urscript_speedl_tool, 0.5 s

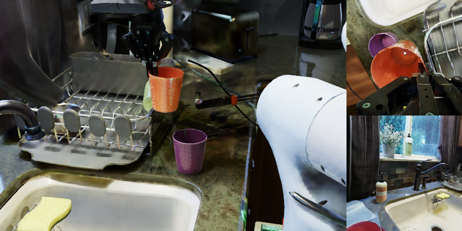R -45 326 991, 10 99 -4, -83 10 55, 4. Camera 545, 0 40 92, 100 0 0

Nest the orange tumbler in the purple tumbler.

speedl(in_tool([-0.011, -0.048, 0.053, 0.03, 0.00, -0.01]), a=5)
rq_move(255)
